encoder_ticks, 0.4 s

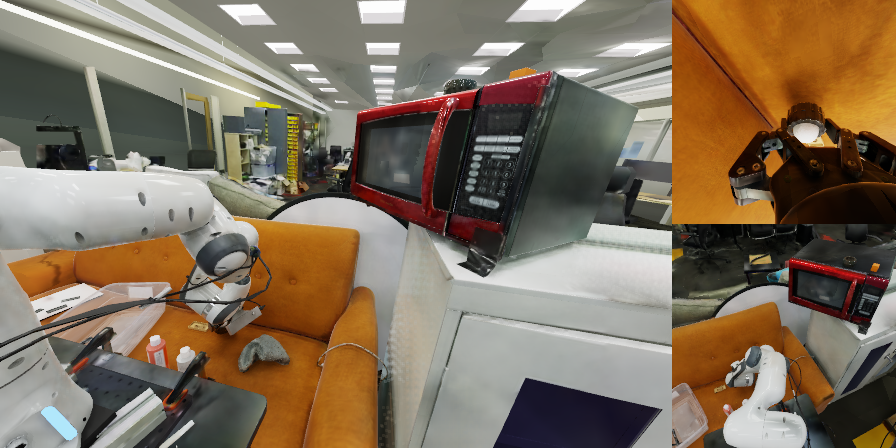R joints -26 95 28 -88 -21 180 -77, 570 130 43, 19 43 -88, -93 36 -2, 62. Camera -120 -463 817, 92 18 -34, 22 -97 7
1753,3128,2366,1052,1813,4101,1175,62

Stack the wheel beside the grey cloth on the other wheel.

1673,2805,2352,696,1917,4220,1327,22
